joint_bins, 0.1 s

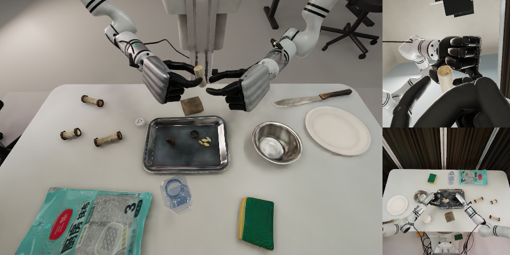R joints 49 -100 5 -74 -78 63 49, 405 0 203, -19 96 22, 97 15 17, 19, tips -32 95 115, -51 112 136, -39 71 78, -49 76 61, -64 78 50. L joints -45 -104 -1 -60 86 68 -56, 413 28 184, -20 -97 15, 96 -16 21, 40, tips 22 91 125, 42 127 144, 33 73 79, 47 77 69, 61 81 58. Camera 719 7 469, -53 -6 -84, -5 100 -4

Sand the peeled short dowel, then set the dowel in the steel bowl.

128 128 128 128 128 128 128 0 128 128 128 128 128 128 128 128 128 128 128 128 128 128 128 127 127 127 125 126 127 132 115 128 128 128 128 128 128 128 128 128 128 128 128 128 128 128
